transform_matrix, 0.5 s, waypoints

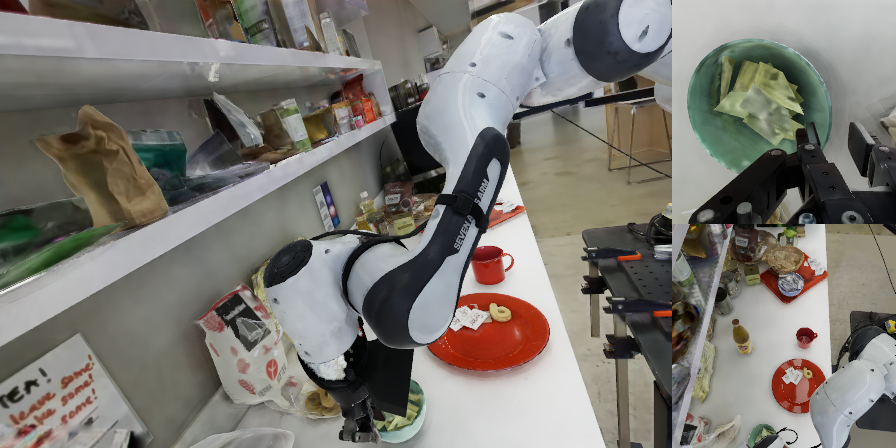R 589 416 73, 2 -19 -98, -3 98 -19, 28. Camera 346 746 537, 48 -83 -29, -87 -40 -31
matrix: -0.999 -0.033 0.024 0.589 -0.037 0.981 -0.191 0.416 -0.018 -0.192 -0.981 0.073; gripper: 0.028

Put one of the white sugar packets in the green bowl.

matrix: -0.936 -0.350 0.033 0.544 -0.351 0.925 -0.148 0.310 0.021 -0.150 -0.988 0.091; gripper: 0.037
